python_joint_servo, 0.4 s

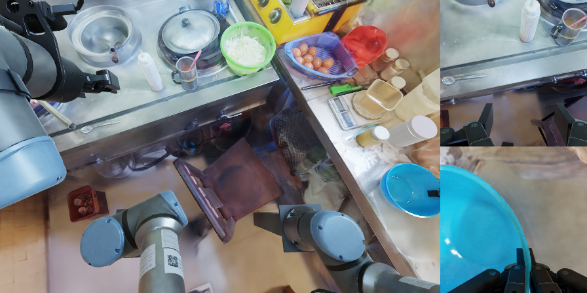R joints -155 -98 -115 -71 100 -57, 101 -729 117, 5 27 -96, -16 -95 -27, 4. L joints -65 -46 -118 -79 83 13, 332 276 398, 45 7 -89, 16 -99 0, 65. Camera 68 12 765, 32 -2 -95, -3 -100 2
right.servo_j([-2.698, -1.703, -1.999, -1.237, 1.738, -0.989])
right.gripper.move(0.004)
left.servo_j([-1.143, -0.811, -2.066, -1.381, 1.455, 0.227])
left.gripper.move(0.065)

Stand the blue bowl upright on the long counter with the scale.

right.servo_j([-2.698, -1.708, -2.005, -1.228, 1.738, -0.988])
right.gripper.move(0.000)
left.servo_j([-1.170, -0.808, -2.072, -1.376, 1.472, 0.195])
left.gripper.move(0.064)
